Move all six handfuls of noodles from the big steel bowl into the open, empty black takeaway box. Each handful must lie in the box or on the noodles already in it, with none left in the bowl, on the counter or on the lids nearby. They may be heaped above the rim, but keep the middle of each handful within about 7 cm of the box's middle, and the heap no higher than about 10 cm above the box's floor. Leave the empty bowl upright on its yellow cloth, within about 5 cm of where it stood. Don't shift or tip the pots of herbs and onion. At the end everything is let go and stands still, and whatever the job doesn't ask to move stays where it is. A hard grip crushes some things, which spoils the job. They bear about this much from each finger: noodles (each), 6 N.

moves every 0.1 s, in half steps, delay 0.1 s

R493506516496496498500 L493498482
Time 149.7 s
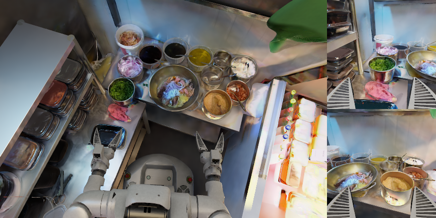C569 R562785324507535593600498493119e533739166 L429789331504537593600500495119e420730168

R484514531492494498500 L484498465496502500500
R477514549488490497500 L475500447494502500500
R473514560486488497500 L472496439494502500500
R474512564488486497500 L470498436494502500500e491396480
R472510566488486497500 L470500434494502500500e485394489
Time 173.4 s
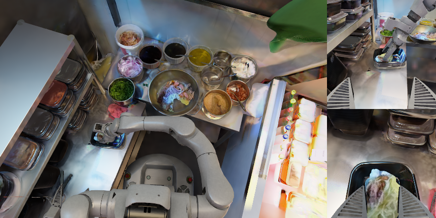C569 R407828331451587508513499599065e526737306 L395784258511557582599500486118e427667170

R502444504e500488506
R502466504e498498500
R504492502
hold
hold
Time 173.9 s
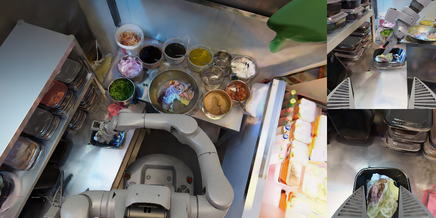C569 R408820331451587508513499599065e526735308 L395784258511557582599500486118e427667170

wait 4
R515500511498508500500
R529500518498514498500
R545506519496520498500
R551506521496524498500
R555508523494526498500
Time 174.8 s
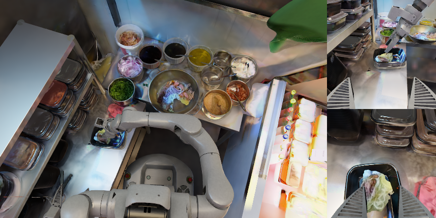C569 R414819336452587513524499597065e530738308 L395784258511557582599500486118e427667170

R555508521494526498500
R555508523494526496500
R553508521494524496500
R553506521494524498500
R553506521494526498500e538510500
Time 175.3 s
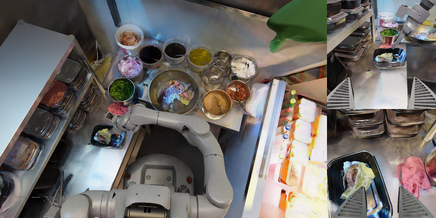C569 R427820344458588521546501589065e538743307 L395784258511557582599500486118e427667170

R552504525496526498500e536504502
R552502529498526498500
R552500529496526500500
R550502525494528500500
R552504527494528498500
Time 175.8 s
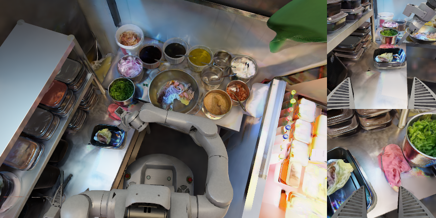C569 R441820351465590527565502576065e546745306 L395784258511557582599500486118e427667170

R550504525496526498500e537484510
R550502527496526500500e541476514
R552494539498528500500
R554496535498528498500
R552500527496526498500e537450522
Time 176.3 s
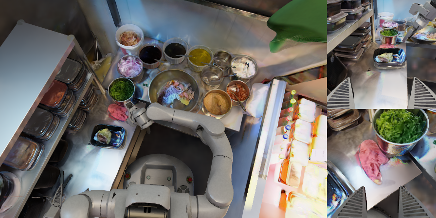C569 R454821358474591531581503559065e554743307 L395784258511557582599500486118e427667170

R552492539498526498500
R551488545500528500500
R552496535498528498500e527450516
R552494535498528498500e523448517
R548486541500528500500
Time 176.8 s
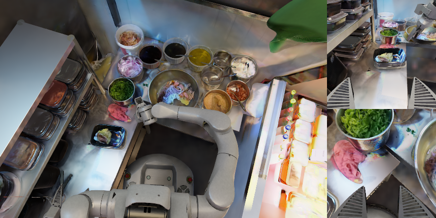C569 R468823365483593533592503539065e561733311 L395784258511557582599500486118e427667170

R550492537498526500500
R554498533496526498500
R556498535498528498500e511458509
R554494539498528498500e509458510
R550490541498528498500
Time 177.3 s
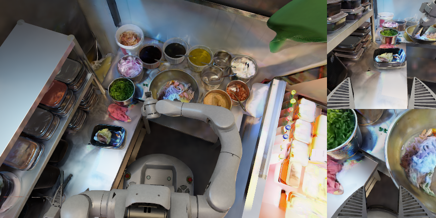C569 R481823372492594533598502517065e565724313 L395784258511557582599500486118e427667170

R550498537500528498500
R550506529498528498500
R546508529498528498500
R544508532498528498500
R544516528498524498500
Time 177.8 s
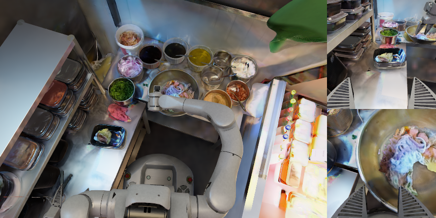C569 R494824380502595532600500494065e565720314 L395784258511557582599500486118e427667170

R546522529498520500500
R543534524498514500500e498490502
R539540518498510500500e496488504
R523520525502506500500
R513510515
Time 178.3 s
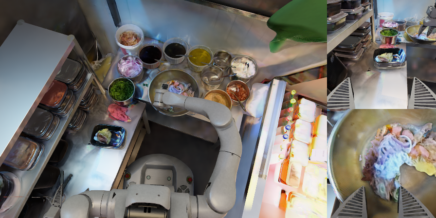C569 R505831386507595531598499481065e565719314 L395784258511557582599500486118e427667170

R510516505500504500500
R510520503
R512522505e492498502
R510518507500502500500e490496503
R505506510
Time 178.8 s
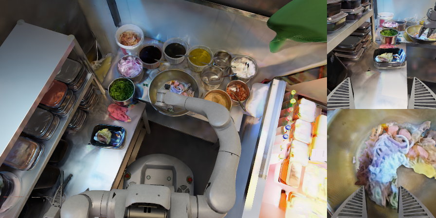C569 R507835387507595530598499480065e564720314 L395784258511557582599500486118e427667170

R504506508500504500500
R506510504
R506514500
R506514498
R504510498
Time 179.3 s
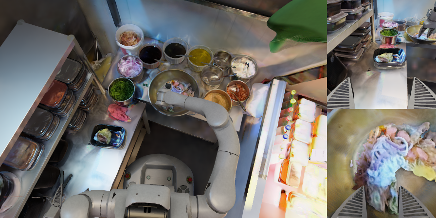C569 R508837389508595530598499478065e563721314 L395784258511557582599500486118e427667170

R502506500
hold
hold
hold
R500516498
R500528498
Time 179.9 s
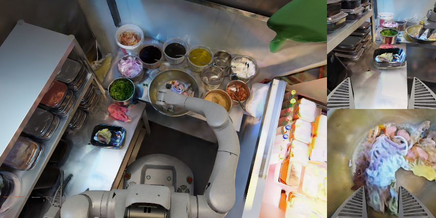C569 R509838389508595530598499478065e563721314 L395784258511557582599500486118e427667170

R500522498
R500520498
R500520500
R502522502
R502514502
